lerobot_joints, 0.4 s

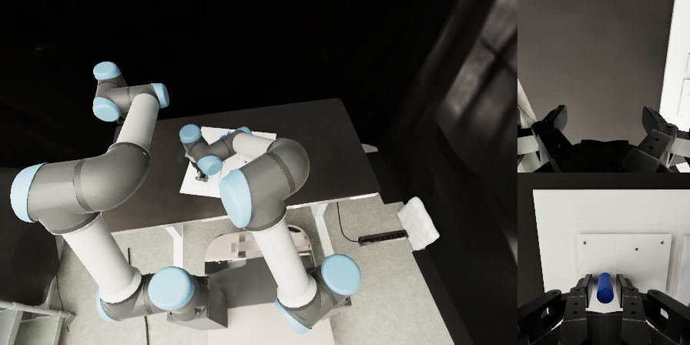R joints -149 -55 93 -127 -90 -47, 490 198 38, 0 -1 -100, 98 -22 0, 28. L joints -175 -68 84 -105 -90 17, 620 438 218, 0 0 -100, -21 -98 0, 84. Camera -170 -14 1076, 53 -2 -85, -7 -100 -2
{"right_j1.pos": -149.0, "right_j2.pos": -55.5, "right_j3.pos": 93.1, "right_j4.pos": -127.4, "right_j5.pos": -90.2, "right_j6.pos": -46.6, "right_grip.pos": 33, "left_j1.pos": -175.3, "left_j2.pos": -68.3, "left_j3.pos": 83.9, "left_j4.pos": -105.3, "left_j5.pos": -89.9, "left_j6.pos": 17.0, "left_grip.pos": 99}

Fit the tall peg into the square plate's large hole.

{"right_j1.pos": -149.2, "right_j2.pos": -59.0, "right_j3.pos": 91.5, "right_j4.pos": -122.4, "right_j5.pos": -90.1, "right_j6.pos": -46.4, "right_grip.pos": 33, "left_j1.pos": -175.3, "left_j2.pos": -68.3, "left_j3.pos": 83.9, "left_j4.pos": -105.3, "left_j5.pos": -89.9, "left_j6.pos": 17.0, "left_grip.pos": 99}
